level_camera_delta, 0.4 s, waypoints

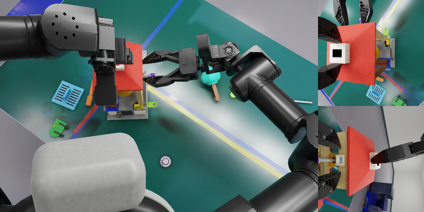R -46 860 372, -97 26 -4, -4 0 100, 49. L -120 792 370, -2 97 26, -100 -1 -3, 42. Camera 1114, 0 96 29, 100 0 0

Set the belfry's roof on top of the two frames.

R500500500500500500501 L501507499499500499458
